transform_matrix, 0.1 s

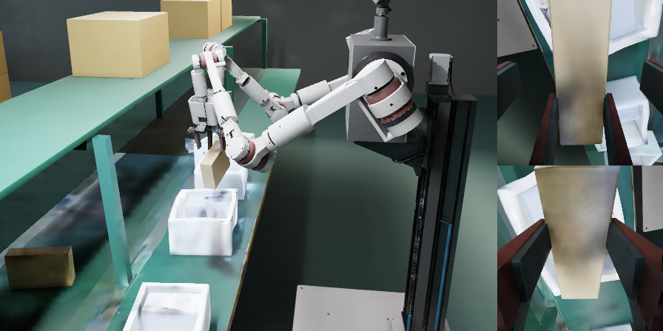R 561 -52 299, 3 7 -100, -98 21 -2, 39. L 569 -11 303, -6 -30 -95, 98 -20 0, 78. Base. Camera 203 1670 872, 13 -93 -34, -99 -14 0
right matrix: -0.204 -0.979 0.030 0.561 -0.976 0.205 0.067 -0.052 -0.072 -0.016 -0.997 0.299; gripper: 0.039
left matrix: 0.194 0.979 -0.064 0.569 0.932 -0.205 -0.299 -0.011 -0.305 -0.002 -0.952 0.303; gripper: 0.078
base: 0.000 0.000 0.000

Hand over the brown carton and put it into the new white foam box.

right matrix: -0.203 -0.979 0.031 0.561 -0.976 0.205 0.068 -0.052 -0.073 -0.016 -0.997 0.299; gripper: 0.000
left matrix: 0.197 0.978 -0.064 0.570 0.932 -0.207 -0.296 -0.006 -0.303 -0.001 -0.953 0.313
